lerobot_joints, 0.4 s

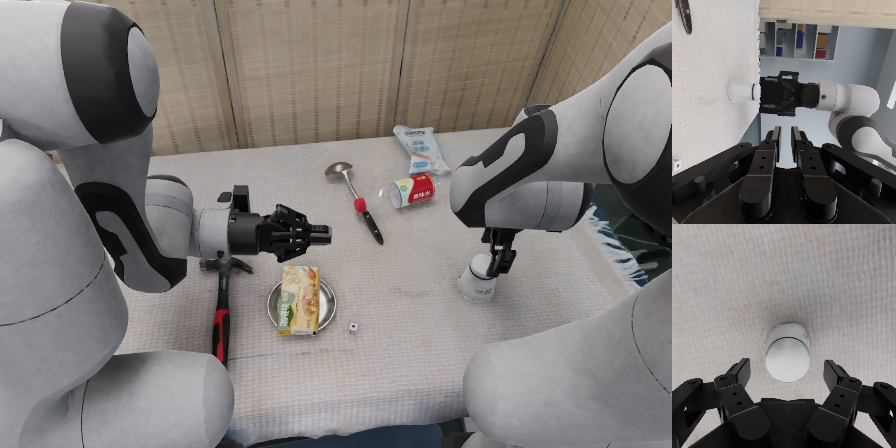R joints -5 -11 -2 -163 -1 153 46, 359 -295 111, 0 0 -100, -99 12 0, 74. L joints 4 12 1 -152 -84 92 26, 354 29 188, 0 -100 -6, 5 -6 100, 12. Camera -184 25 835, 66 -3 -75, -3 -100 1
{"right_j1.pos": -4.7, "right_j2.pos": -10.9, "right_j3.pos": -2.4, "right_j4.pos": -163.3, "right_j5.pos": -1.1, "right_j6.pos": 152.6, "right_j7.pos": 45.7, "right_grip.pos": 87, "left_j1.pos": 3.9, "left_j2.pos": 11.7, "left_j3.pos": 0.8, "left_j4.pos": -152.1, "left_j5.pos": -84.5, "left_j6.pos": 91.8, "left_j7.pos": 25.8, "left_grip.pos": 14}

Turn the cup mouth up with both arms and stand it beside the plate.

{"right_j1.pos": -4.7, "right_j2.pos": -10.9, "right_j3.pos": -2.4, "right_j4.pos": -163.3, "right_j5.pos": -1.1, "right_j6.pos": 152.6, "right_j7.pos": 45.7, "right_grip.pos": 87, "left_j1.pos": 2.7, "left_j2.pos": 11.3, "left_j3.pos": 0.0, "left_j4.pos": -151.8, "left_j5.pos": -87.5, "left_j6.pos": 88.9, "left_j7.pos": 28.2, "left_grip.pos": 14}
